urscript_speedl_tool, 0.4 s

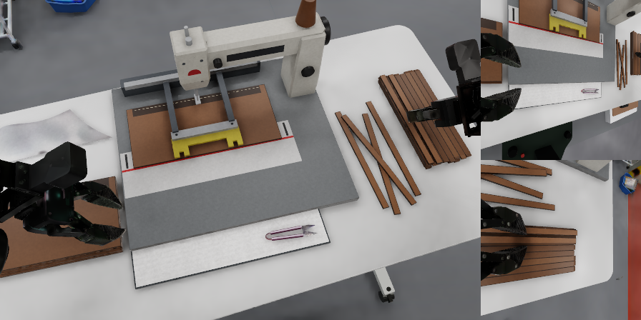R 413 805 550, -14 85 52, 96 0 26, 21. L -215 697 252, 52 84 12, 23 0 -97, 40. Camera 834, 0 88 47, 100 0 0

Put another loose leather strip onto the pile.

speedl(in_tool([0.009, -0.034, -0.055, 0.03, 0.00, -0.06]), a=5) # right
rq_move(190) # right
speedl(in_tool([0.000, 0.000, 0.000, 0.00, 0.00, 0.00]), a=5) # left
rq_move(145) # left
